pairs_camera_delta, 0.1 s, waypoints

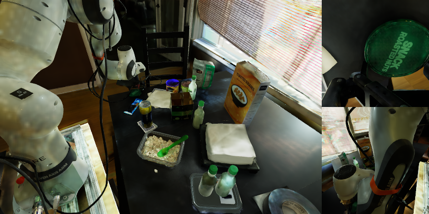R -171 -113 1092, 5 56 82, -97 -16 17, 84. Camera 629, -1 -76 -65

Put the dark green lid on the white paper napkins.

position x=+6 y=+0 z=-7 rotation rx=+0.4 ry=+0.6 rz=-1.6 grip=-16
